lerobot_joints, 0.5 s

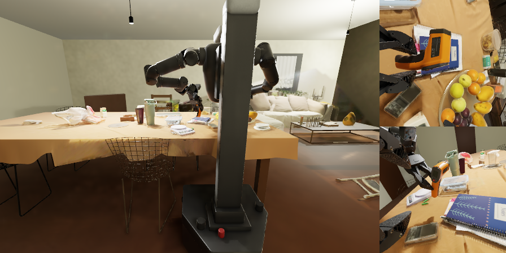R joints -54 -35 60 -64 -155 74 -29, 393 -1 198, -21 87 -45, -12 -48 -87, 92. L joints -26 70 -50 -137 87 35 42, 388 147 138, 60 -31 -74, -46 -89 -1, 37. Camera -1075 246 355, 97 -1 -24, -1 -100 0
{"right_j1.pos": -54.3, "right_j2.pos": -34.9, "right_j3.pos": 59.8, "right_j4.pos": -64.5, "right_j5.pos": -154.7, "right_j6.pos": 74.1, "right_j7.pos": -28.7, "right_grip.pos": 100, "left_j1.pos": -25.6, "left_j2.pos": 69.9, "left_j3.pos": -50.4, "left_j4.pos": -136.7, "left_j5.pos": 87.1, "left_j6.pos": 34.6, "left_j7.pos": 42.5, "left_grip.pos": 40}

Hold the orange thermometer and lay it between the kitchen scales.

{"right_j1.pos": -54.3, "right_j2.pos": -34.9, "right_j3.pos": 59.8, "right_j4.pos": -64.5, "right_j5.pos": -154.7, "right_j6.pos": 74.1, "right_j7.pos": -28.7, "right_grip.pos": 100, "left_j1.pos": -17.5, "left_j2.pos": 60.2, "left_j3.pos": -65.8, "left_j4.pos": -137.0, "left_j5.pos": 26.4, "left_j6.pos": 38.4, "left_j7.pos": 44.2, "left_grip.pos": 0}
